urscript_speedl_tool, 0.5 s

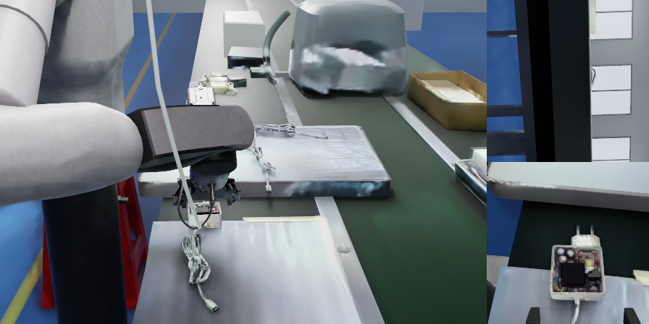R -61 431 926, -8 68 72, 99 0 11, 69. L -248 488 1121, 100 4 0, 4 -100 0, 59. Camera 506, 0 36 93, 100 0 0

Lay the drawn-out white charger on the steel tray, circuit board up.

speedl(in_tool([0.001, -0.002, 0.102, 0.02, 0.00, -0.01]), a=5) # right
rq_move(0) # right
speedl(in_tool([0.000, 0.000, 0.000, 0.00, 0.00, 0.00]), a=5) # left
rq_move(37) # left
